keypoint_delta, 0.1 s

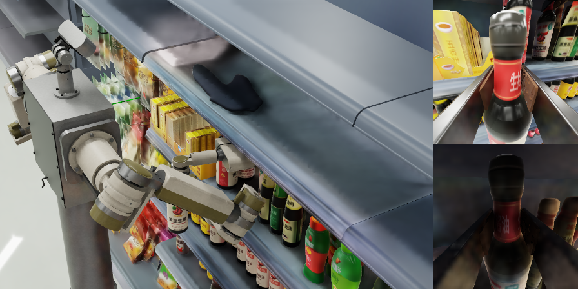R 175 1122 1798, 96 1 28, 28 0 -96, 33. L -137 1306 1895, 97 1 25, 25 0 -97, 33. Camera 1343, 0 53 85, 100 0 0

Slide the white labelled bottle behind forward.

R498497501509497469490496532 L500500500492500532509500468
